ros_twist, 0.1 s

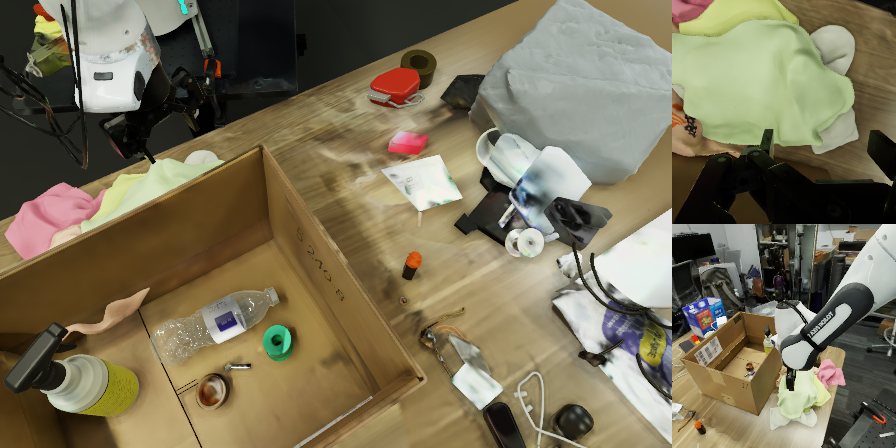R 437 122 196, -3 0 -100, -68 73 2, 77. Camera 876 348 739, -45 3 -89, 7 100 0

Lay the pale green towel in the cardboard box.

twist: {linear: {x: 0.009, y: 0.001, z: 0.013}, angular: {x: 0.00, y: 0.00, z: 0.00}}
gripper: {position: 0.077}
